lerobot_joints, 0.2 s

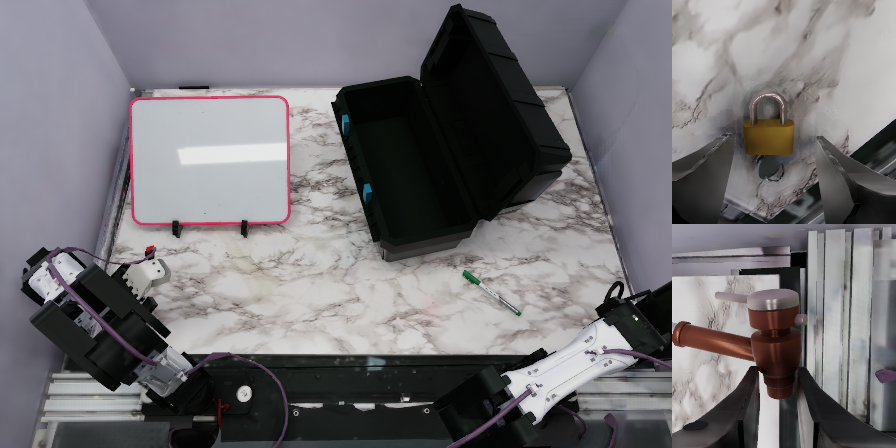R joints -64 37 31 -42 15 23, 64 -489 113, 5 -70 -72, -100 0 -7, 26. L joints 51 84 45 -57 22 102, 145 447 28, 22 -31 -93, -76 -64 3, 59. Camera -157 43 956, 48 0 -88, 0 -100 0
{"right_j1.pos": -63.8, "right_j2.pos": 36.6, "right_j3.pos": 31.1, "right_j4.pos": -42.1, "right_j5.pos": 14.8, "right_j6.pos": 22.6, "right_grip.pos": 27, "left_j1.pos": 50.9, "left_j2.pos": 84.3, "left_j3.pos": 44.6, "left_j4.pos": -56.6, "left_j5.pos": 22.1, "left_j6.pos": 102.4, "left_grip.pos": 62}

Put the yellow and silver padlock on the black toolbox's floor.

{"right_j1.pos": -55.6, "right_j2.pos": 34.1, "right_j3.pos": 35.6, "right_j4.pos": -48.6, "right_j5.pos": 16.2, "right_j6.pos": 20.9, "right_grip.pos": 0, "left_j1.pos": 50.4, "left_j2.pos": 84.9, "left_j3.pos": 43.3, "left_j4.pos": -53.5, "left_j5.pos": 22.3, "left_j6.pos": 102.1, "left_grip.pos": 63}
